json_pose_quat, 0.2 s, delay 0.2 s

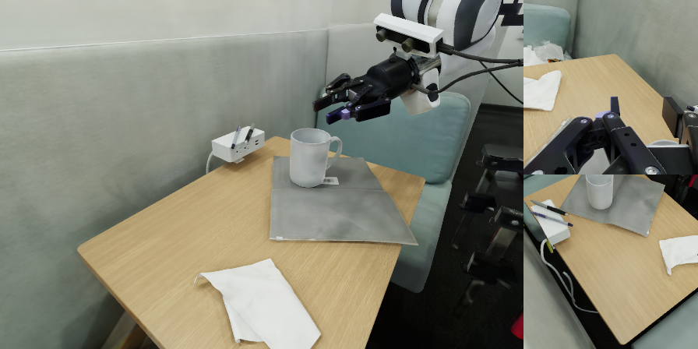R 491 23 204, 61 71 -34, 79 -59 18, 46. Camera 350 491 353, 44 -73 -52, -86 -51 0
{"arm": {"position": [0.491, 0.023, 0.204], "rotation": [0.189, -0.707, -0.411, -0.543], "gripper": 0.046}}

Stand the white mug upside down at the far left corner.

{"arm": {"position": [0.469, -0.080, 0.156], "rotation": [0.269, -0.630, -0.275, -0.675], "gripper": 0.045}}
